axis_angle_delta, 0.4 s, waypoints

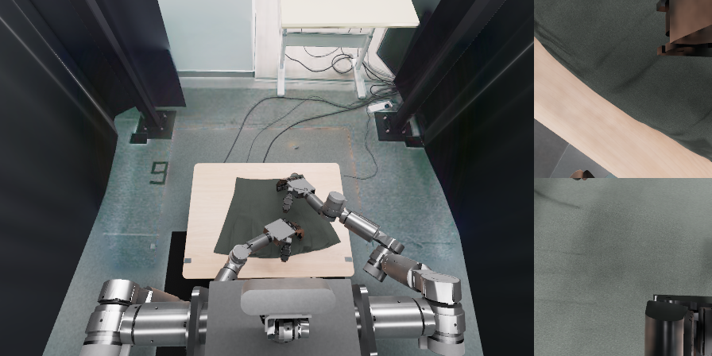R 499 -92 71, -43 35 -83, -86 12 49, 124, tips -61 -28 152, -102 -169 146, -78 -189 142, -6 -90 64. L 272 -80 73, -61 -5 -79, 74 -39 -55, 123, tips -62 50 146, -93 189 127, -71 214 122, -11 105 33. Camera 32 44 1332, 42 -3 -91, -2 -100 2

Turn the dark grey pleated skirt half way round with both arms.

right position: 0.0 0.0 -0.5; rotation: 0.39 0.34 -0.86 0.1; gripper: 12.4; thumb: 0.0 0.0 0.0; index: 0.0 0.0 0.0; ring: 0.0 0.0 0.0
left position: 0.1 0.0 -0.4; rotation: 0.78 -0.61 0.13 0.2; gripper: 12.4; thumb: 0.1 0.0 0.0; index: 0.0 0.0 0.0; middle: 0.0 0.0 0.0; ring: 0.0 0.0 -0.1
